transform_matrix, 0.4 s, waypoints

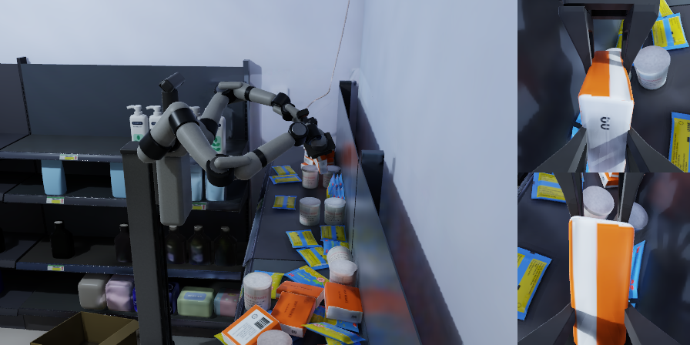R 526 16 216, 3 74 -67, 93 23 30, 28. L 505 78 233, 39 -74 -55, -92 -25 -31, 28. Camera 473 -1756 788, -9 94 -34, 100 9 0
right matrix: -0.375 0.926 0.028 0.526 0.629 0.233 0.742 0.016 0.681 0.296 -0.670 0.216; gripper: 0.028
left matrix: -0.088 -0.918 0.386 0.505 -0.623 -0.252 -0.740 0.078 0.777 -0.306 -0.550 0.233; gripper: 0.028

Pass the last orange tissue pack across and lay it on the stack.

right matrix: -0.379 0.925 0.031 0.526 0.629 0.233 0.742 0.016 0.679 0.301 -0.670 0.218; gripper: 0.000
left matrix: -0.091 -0.922 0.378 0.503 -0.623 -0.243 -0.743 0.077 0.777 -0.302 -0.552 0.233; gripper: 0.000
